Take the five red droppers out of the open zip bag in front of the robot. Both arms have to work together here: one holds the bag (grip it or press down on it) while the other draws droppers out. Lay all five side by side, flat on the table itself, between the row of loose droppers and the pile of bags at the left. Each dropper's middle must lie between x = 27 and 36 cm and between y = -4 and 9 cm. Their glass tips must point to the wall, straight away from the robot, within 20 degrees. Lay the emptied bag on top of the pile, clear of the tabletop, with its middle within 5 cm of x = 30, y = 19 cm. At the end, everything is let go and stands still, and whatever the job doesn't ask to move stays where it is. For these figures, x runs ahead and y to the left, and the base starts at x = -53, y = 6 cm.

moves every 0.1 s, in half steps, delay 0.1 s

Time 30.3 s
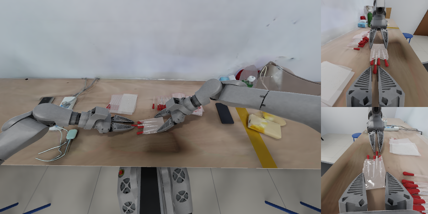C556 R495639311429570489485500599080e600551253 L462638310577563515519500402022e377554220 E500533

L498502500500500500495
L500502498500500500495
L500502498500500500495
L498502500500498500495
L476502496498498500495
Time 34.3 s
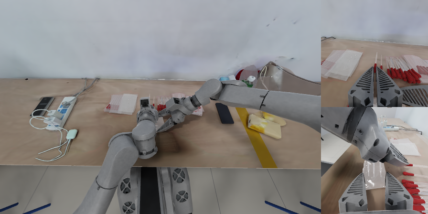C556 R495639311429570489485500599080e600551253 L484634340492562578599500510008e436596214 E500533

L500520510e534508477
L515520494498502498514
L509512493498502500512
L503504496500500500506
L503504496
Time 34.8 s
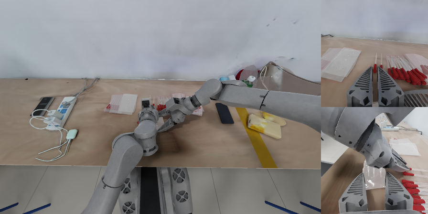C556 R495639311429570489485500599080e600551253 L484638342492562578599500510018e439597212 E500533

L502504498
hold
hold
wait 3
L501474492
L502450484
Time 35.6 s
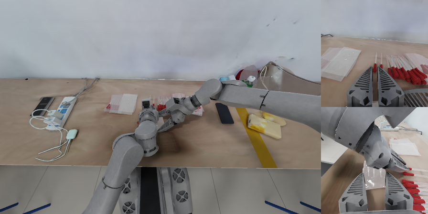C556 R495639311429570489485500599080e600551253 L484637341492562578599500511018e438597211 E500533

L493450469500520500510
L481464453500538500510e433514460
L457480439499552504505e371502454
L457492425498562502500
L448496429501564506500
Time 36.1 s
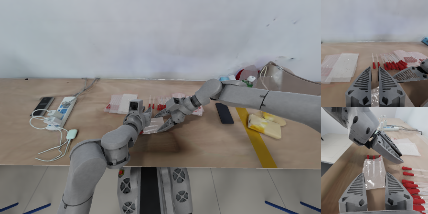C556 R495639311429570489485500599080e600551253 L482627331517562577598497480027e423596205 E500533

L447502435503564509500
L444504441503564507500
L438504444503562507500
L435510448503560507500
L443512449501560506500
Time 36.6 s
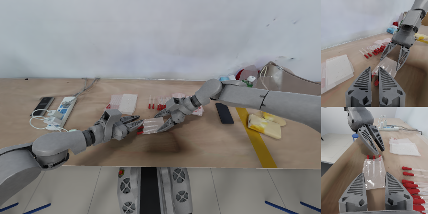C556 R495639311429570489485500599080e600551253 L474628313557561555570498429027e379570199 E500533

L446512453501554504500
L449508460504546503500
L457510461504544501500
L463512464502544500500
L476502488504524501500
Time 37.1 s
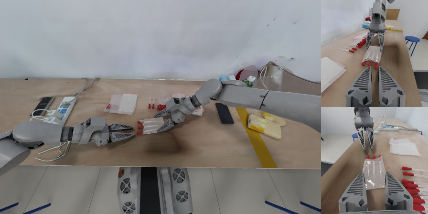C556 R495639311429570489485500599080e600551253 L464634297575563522529499404027e371554201 E500533

L492488511504506501500
L499492506
L497496506
L497498504
L499498504
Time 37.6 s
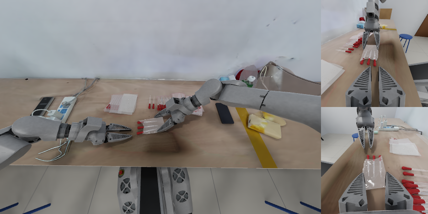C556 R495639311429570489485500599080e600551253 L462634297576563517522500403027e372554204 E500533

hold
hold
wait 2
L522506503500498500500
L541512508
L547512507500498498500
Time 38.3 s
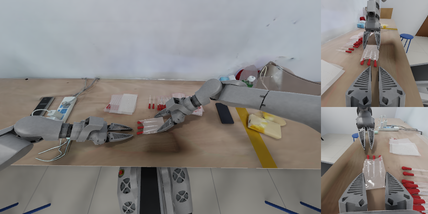C556 R495639311429570489485500599080e600551253 L464635298576563518523500403027e372555205 E500533

L543510509
L528514504
L512514504
L501508504502498500495
L502502502502498500495
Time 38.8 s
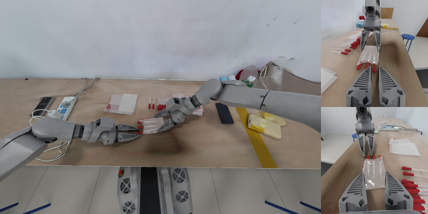C556 R495639311429570489485500599080e600551253 L471638299576562519524500403026e375559207 E500533

L500502498500500500495
L498502498500500500495
L498502498500500500495
L498502498500500500495
L500500500500500500495
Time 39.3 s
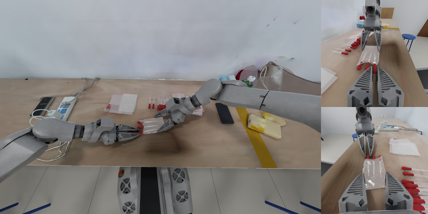C556 R495639311429570489485500599080e600551253 L471638299576562520525501403016e374559207 E500533

L500500500500500500495
L479498495500500500495
L457496489500500500495
L440500483498500500495
L430504479498500500495
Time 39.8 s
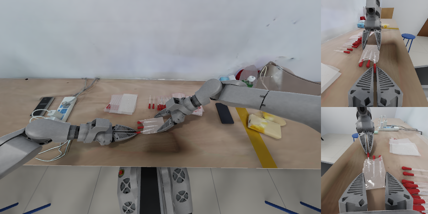C556 R495639311429570489485500599080e600551253 L466637298576562520524501403007e373557205 E500533

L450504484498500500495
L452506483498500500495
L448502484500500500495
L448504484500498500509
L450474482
